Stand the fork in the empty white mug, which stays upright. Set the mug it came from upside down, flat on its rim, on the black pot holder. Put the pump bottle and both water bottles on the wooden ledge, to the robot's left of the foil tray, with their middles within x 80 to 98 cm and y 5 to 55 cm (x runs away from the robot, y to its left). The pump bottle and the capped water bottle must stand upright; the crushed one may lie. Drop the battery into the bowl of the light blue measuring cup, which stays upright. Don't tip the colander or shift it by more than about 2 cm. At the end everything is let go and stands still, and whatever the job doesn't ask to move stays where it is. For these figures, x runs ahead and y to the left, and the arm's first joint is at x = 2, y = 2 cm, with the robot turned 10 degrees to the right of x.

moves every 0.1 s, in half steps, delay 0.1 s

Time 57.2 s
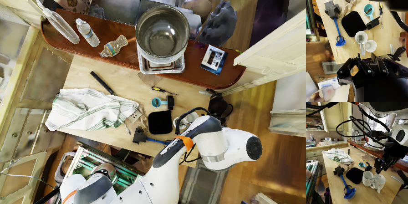C583 R558691237485599506545501589048e461607182

R496492499
R495496497
R494498499
R494498501
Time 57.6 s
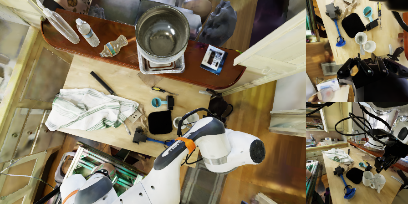C583 R559690236484598508544500590048e461607181

R494498501
R496500501
hold
R497502496
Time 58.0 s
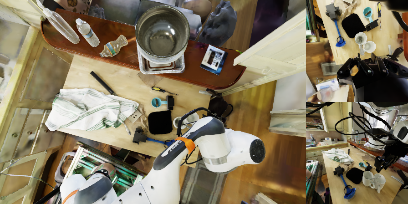C583 R558690237484598508544500590048e461607181

R497502496
R497502496
R498502498
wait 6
R502506500
R502512500
R500528498
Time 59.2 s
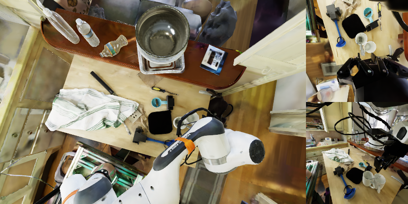C583 R557690236483598508544500590048e461606181

R502540500
R504558499
R504570501
R506572501
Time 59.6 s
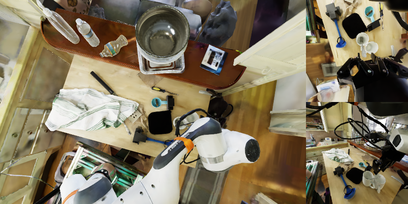C583 R556697235483598507545501590048e461607181

R508570503
R511554505
R513540506
R513526508
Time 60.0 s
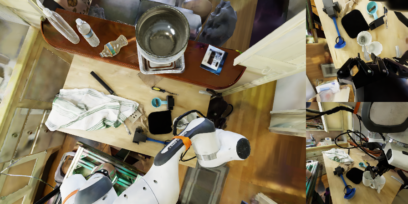C583 R555705235483598507544502590048e461607182

R514516510
R514510510
R516510510
R516510510502500498460
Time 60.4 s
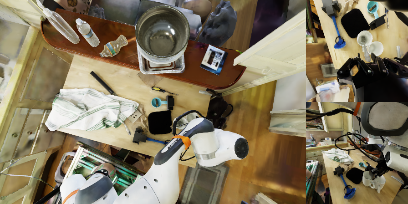C583 R555705235483598507544502590048e461607182

R513510508502500498460
R509508507502500498460
R507504505500500498464
R505500503500500500473
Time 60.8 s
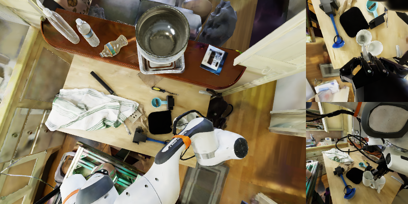C583 R557707235484598508544500590022e462608182

R503498504500500500478
R503498504500500500478
R503498504500500500478
R502498502
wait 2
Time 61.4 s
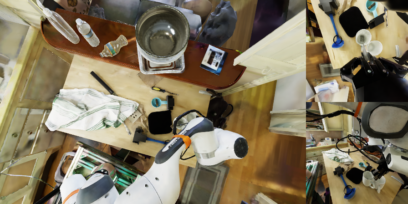C583 R557707236484598508544500590022e462608182

hold
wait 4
R498492500497500496490
R496484501495500493490
R492460501490500483490
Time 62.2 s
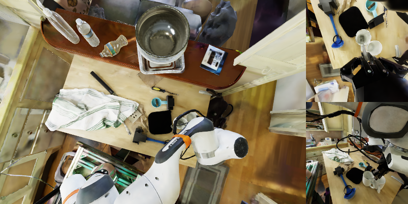C583 R557706236484598508544500590022e462608183

R488440502486500472490
R482408499481502468490
R473388494483502466490
R476368487488504473490
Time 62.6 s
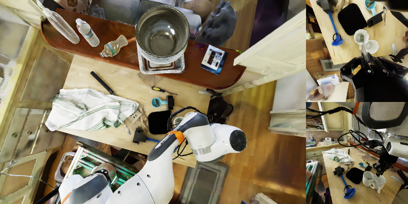C583 R558699239494600502543501590022e458605183

R479358481491504481490
R485366480494496489490
R489378481493488495490
R501408496493472497490
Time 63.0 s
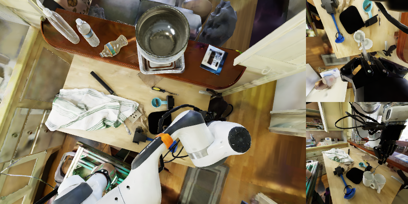C583 R556679240503600501542498591022e450600180

R510436511493458497490
R518468526492442497490
R526492537492432497490
R531508546493426497490
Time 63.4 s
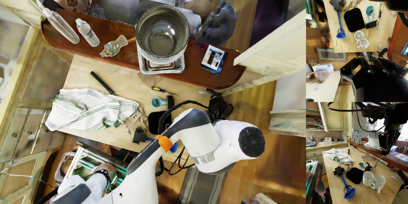C583 R557668244505600502518497598022e451600181

R535514547494422499490
R537512547494420499490
R539508545494420499490
R541504545496420499490
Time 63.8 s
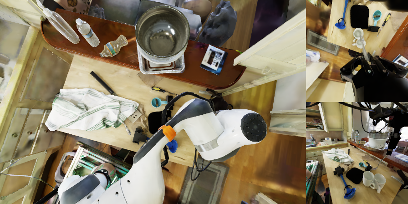C583 R560670251504600503483498598022e456605185

R541502545496420499490
R543502544498420498490
R545502546498420498490
R544502540498428498490
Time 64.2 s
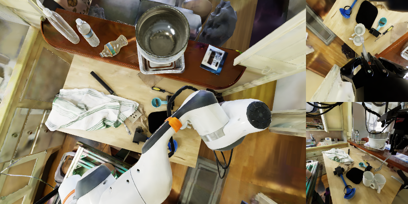C583 R564672261503600505440498580022e463613190

R544502536497436496490
R538500525497452496490
R534498513497466496490
R529494502497480496490
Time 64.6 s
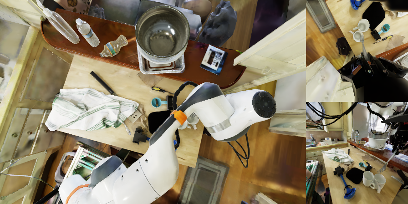C583 R567673267501600505420498560022e469622195

R523492495497490496490
R519490489
R516490486
R514490486
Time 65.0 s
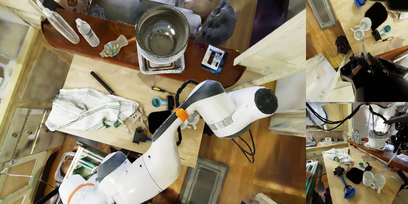C583 R568673268501600505417498556022e472627196

R512492484
R510494486
R505498491
hold
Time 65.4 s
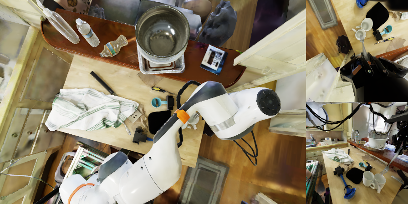C583 R570672266503600504417500557022e473628196

hold
hold
hold
hold
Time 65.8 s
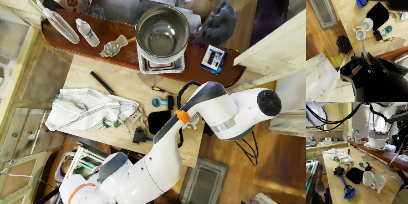C583 R570672266502600504417500556022e473628196

hold
R498508500
R498516498
R495540497
R495560495
R492582489
R487594482
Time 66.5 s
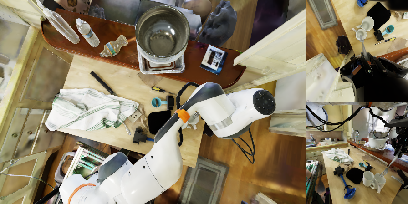C583 R570679267502600504417500556022e473627196

R482592476
R480586473
R480568475
R482552476
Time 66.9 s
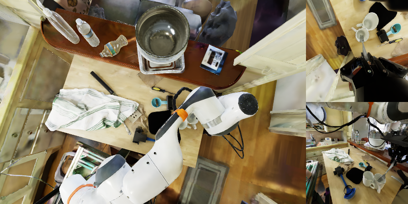C583 R570694266502600503417499556022e471624194

R487536480
R489526481
R491514483
R494506485
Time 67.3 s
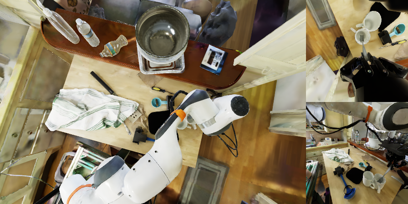C583 R568701265501600503417499556022e471623194

R496500486
R496494486
R496492486
R498492486
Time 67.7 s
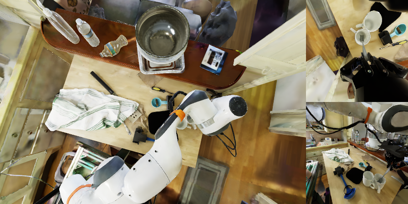C583 R568703265501600503417499556022e470622193

R498492488
R496496486
R494500489
R493504493
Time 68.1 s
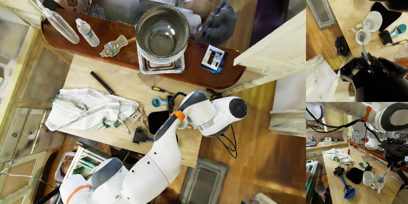C583 R568701264503600504417500556022e469620192

R496506499
R498506502
R501504504
R503500504
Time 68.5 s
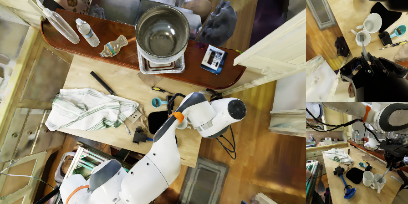C583 R567702263503600504417500556022e469619192

R503500504
R503498504
R503498506
R501498506
R501498506
R501498506
R503498506
R503498504
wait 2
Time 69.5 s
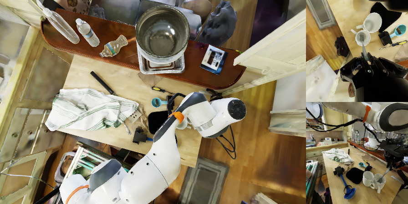C583 R568701264503600504417500556022e469619192

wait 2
R500504500
R500502502500500500522
R500502502500500500522
R500490502500500500522
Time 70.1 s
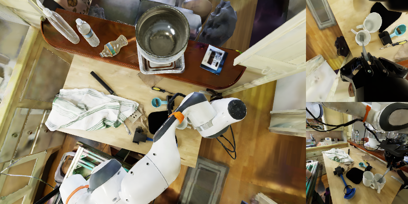C583 R568701264503600504417500556025e469619192

R502480500500500500515
R500450498500498502506
R497426494
R494428485503484504483
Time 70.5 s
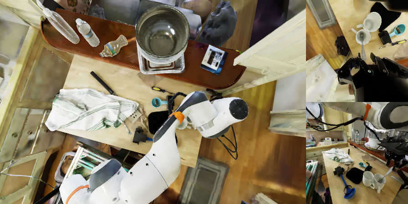C583 R568697264503600505417500556044e469619192

R490442473507472503483
R483480454511454505486
R477512439513440508495
R470536430516432510500
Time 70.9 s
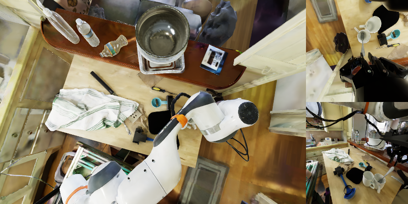C583 R569691261501600509408497538027e469617189

R465546428519428507500
R462548431521426505500
R458546433521424505500
R457544440521424503500
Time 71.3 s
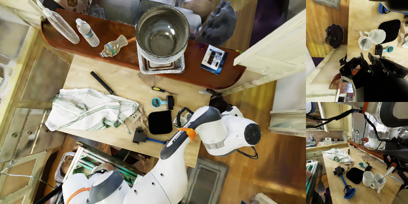C583 R568698252492598516401491506027e470615183

R457542443521424503500
R460542449523424503500
R463542455523424503500
R466542460521422505500
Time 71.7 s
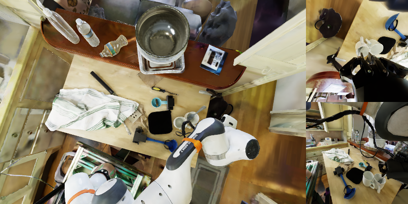C583 R565705244483596521406491467027e472615177

R467544466521422507500
R472546472521422507500
R478546477521424507500
R485540480519430507500
